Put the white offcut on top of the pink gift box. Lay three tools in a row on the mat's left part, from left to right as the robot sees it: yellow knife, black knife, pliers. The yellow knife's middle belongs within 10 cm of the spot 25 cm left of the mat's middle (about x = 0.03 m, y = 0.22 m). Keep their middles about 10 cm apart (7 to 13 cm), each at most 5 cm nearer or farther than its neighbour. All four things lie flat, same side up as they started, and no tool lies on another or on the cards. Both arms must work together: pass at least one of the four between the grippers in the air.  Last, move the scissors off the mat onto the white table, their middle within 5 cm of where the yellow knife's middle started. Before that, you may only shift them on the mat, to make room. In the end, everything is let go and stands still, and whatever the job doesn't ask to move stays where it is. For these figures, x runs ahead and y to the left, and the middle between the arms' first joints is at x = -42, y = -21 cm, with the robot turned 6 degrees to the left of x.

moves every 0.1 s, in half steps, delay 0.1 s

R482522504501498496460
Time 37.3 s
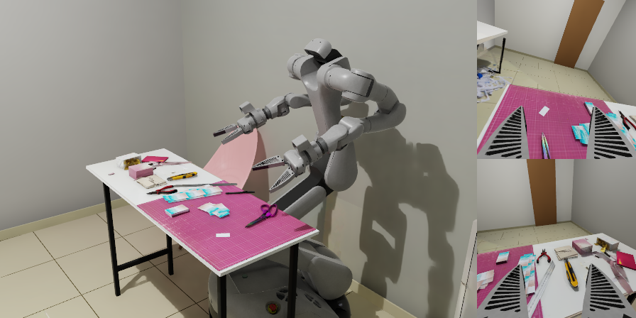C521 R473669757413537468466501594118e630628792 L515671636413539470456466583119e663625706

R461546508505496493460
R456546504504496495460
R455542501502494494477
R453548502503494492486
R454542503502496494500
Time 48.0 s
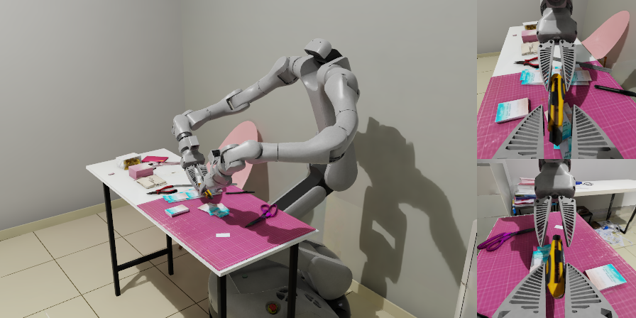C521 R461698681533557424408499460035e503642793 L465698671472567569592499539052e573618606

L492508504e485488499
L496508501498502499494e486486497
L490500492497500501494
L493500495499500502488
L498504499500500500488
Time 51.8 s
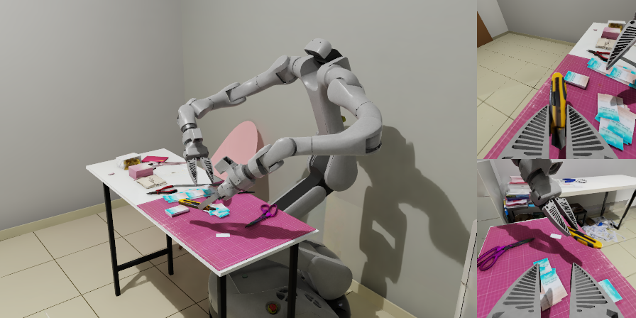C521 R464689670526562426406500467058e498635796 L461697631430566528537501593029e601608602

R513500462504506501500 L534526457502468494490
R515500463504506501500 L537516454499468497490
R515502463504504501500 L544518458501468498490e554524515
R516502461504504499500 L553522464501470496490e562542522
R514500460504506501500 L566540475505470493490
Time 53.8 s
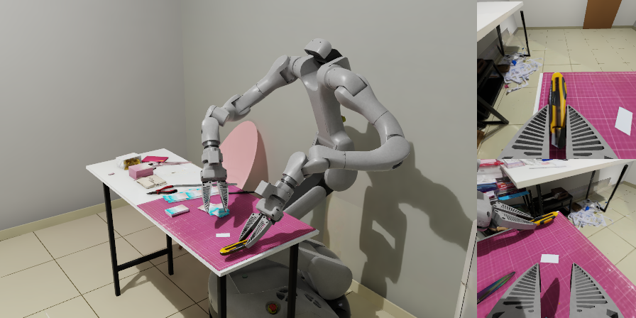C521 R477701629507574433401500489058e504641760 L499713591440568457441499581029e633633622

R520524456504508499500 L498516499
R519526458506508502500 L498508499
R522528457506506502500 L498504499
R516518474 L496502499499500502521e503510510
R510508491 L498500499499500502521e503510510
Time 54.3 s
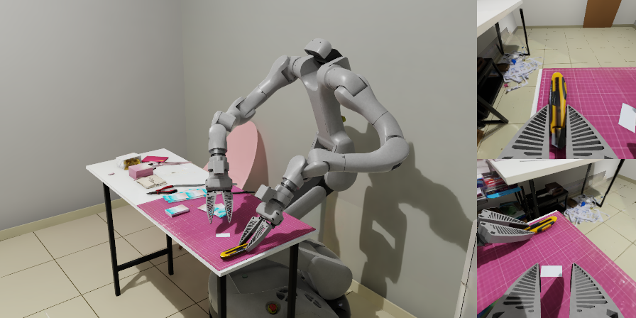C521 R481706619503576435400499494058e509641749 L499715591440567457441499581033e633635622

R500504500 L499500502502500501515
R499504502
R499504502
R499504502
R501504503
R501504503 L500470500
L500440500
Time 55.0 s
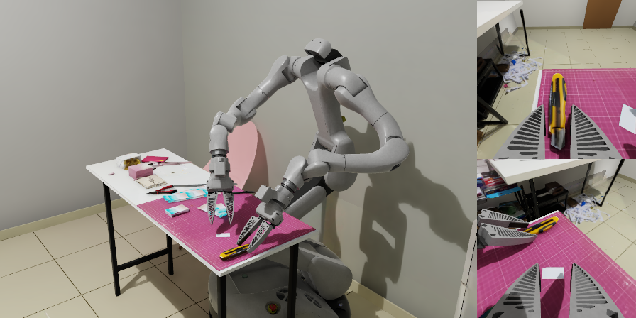C521 R481706619503576435400499495058e510641748 L499713591440567457441498580047e634635623

L499458502
L504464489498506499500
L509448474498510499500e520472492
L510444472499512497500e522468493
L509468486501510496500
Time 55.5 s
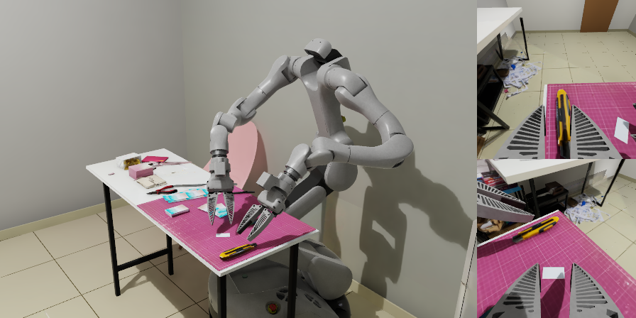C521 R481707619503576435400499495058e510641748 L500699586437567460445499583047e637630621

L509480480501510498500
L510486472500512500500
L513492469499510497500
L514496473499508497500
L510494478499506497500
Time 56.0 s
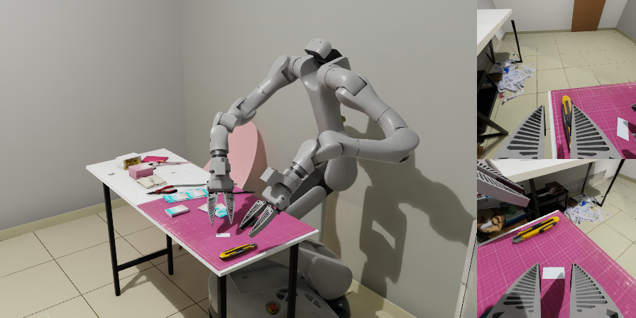C521 R481707619503576435400499495058e510641748 L501694580434567466453498588047e640623620

L509496482499506497500
L505496485
L505498485498504499500
L505498487
L505496485
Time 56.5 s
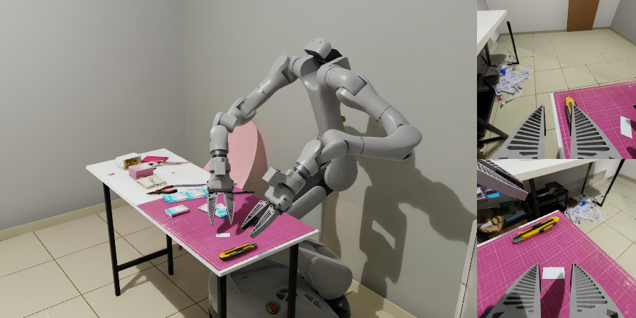C521 R481707619503576435400499495058e510641748 L502693577433567469456498590047e641620619

L505494485498504499500
L504498489
L505502493
L501500496
hold
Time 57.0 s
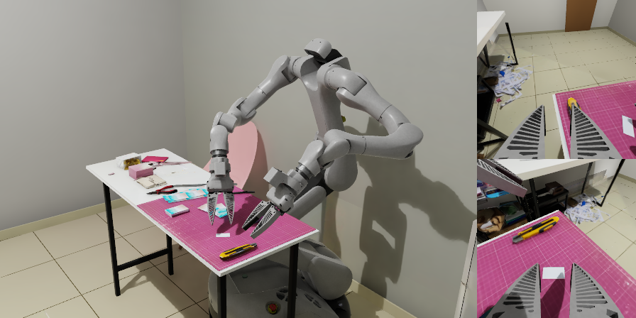C521 R481707619503576435400499495058e510641748 L502692575432567470458498591047e641619619

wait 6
R501504498
R501508496
R503510492
R504508489498502499500
R503504491
R503504491
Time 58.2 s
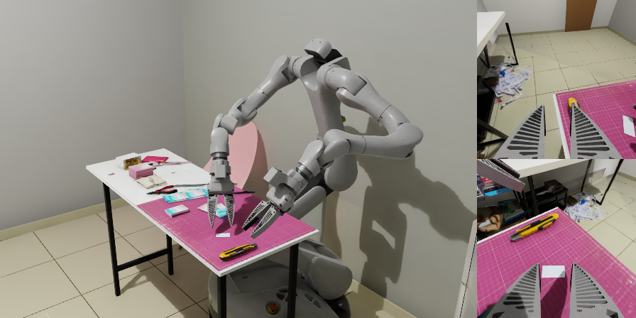C521 R481710619502577436400499496058e511642748 L502692575432567470458499591047e641619619

R501504490
R501506490
R503506491
R503508491
R503508491
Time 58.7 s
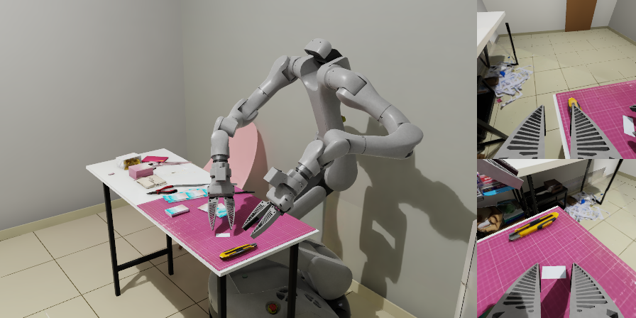C521 R481712618502576436400500496058e512642747 L502692575432567470458499591047e641619619

R503508492
R502504494
R502504494
R502506494
R502508494
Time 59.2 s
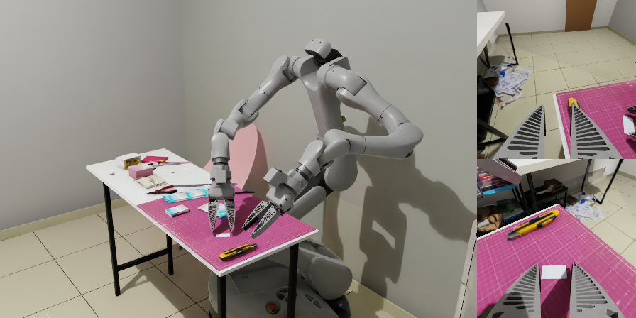C521 R482714618502576436400500496058e513643746 L502692575432567470458499591047e641619619

R502506494
R502502494
R502500494
R501500496
R501500496
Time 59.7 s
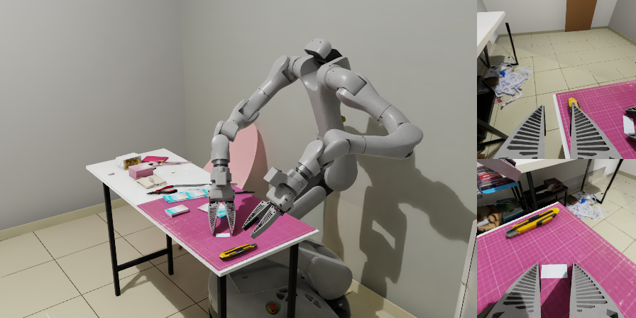C521 R482716618502576436400500496058e513643746 L502692575432567470458499591047e641619619

R500500500
hold
hold
hold
R501502498
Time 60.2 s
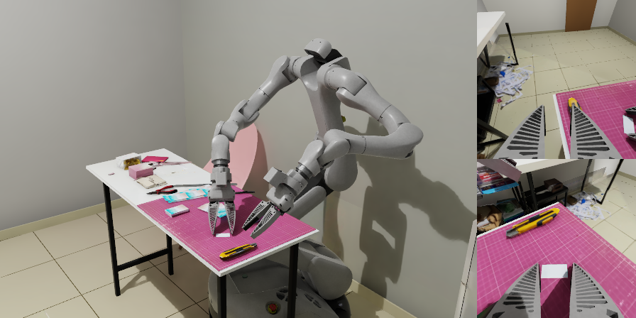C521 R482716618502576435400499496058e513643747 L502692575432567470458499591047e641619619

hold
R501502498500500500495
R500502500500500500495
R500502500502500501494
R500500500502500501494
R499498504500500500495
